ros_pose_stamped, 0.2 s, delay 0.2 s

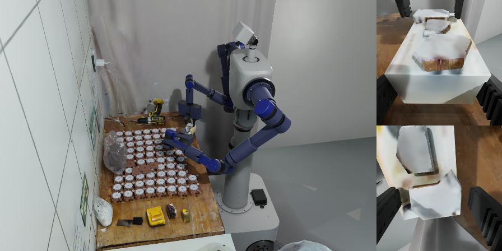R 305 -166 75, 0 0 -100, 79 -61 -1, 51. L 335 -96 43, -46 -82 -35, -87 50 -1, 51. Camera 515 1619 1291, -9 -82 -56, -99 11 0
right_pose: {position: {x: 0.3046, y: -0.1664, z: 0.0746}, orientation: {x: -0.898, y: -0.439, z: 0.001, w: 0.003}}
right_gripper: {position: 0.0515}
left_pose: {position: {x: 0.3346, y: -0.0964, z: 0.0434}, orientation: {x: 0.410, y: -0.711, z: 0.290, w: 0.492}}
left_gripper: {position: 0.0514}

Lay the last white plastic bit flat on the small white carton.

right_pose: {position: {x: 0.3047, y: -0.1671, z: 0.0953}, orientation: {x: -0.898, y: -0.440, z: 0.001, w: 0.004}}
right_gripper: {position: 0.0504}
left_pose: {position: {x: 0.3344, y: -0.0964, z: 0.0433}, orientation: {x: 0.410, y: -0.711, z: 0.290, w: 0.493}}
left_gripper: {position: 0.0116}
